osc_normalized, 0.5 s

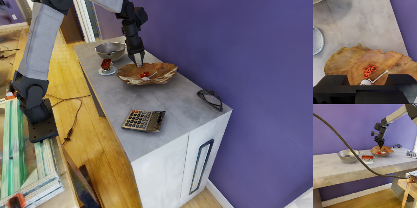R 446 138 87, 23 21 -95, 89 -44 12, 27. Camera 118 -530 433, 41 65 -64, 83 -56 -4

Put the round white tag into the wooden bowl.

[-0.016, -0.015, -0.088, -0.011, 0.037, 0.007, 0.38]
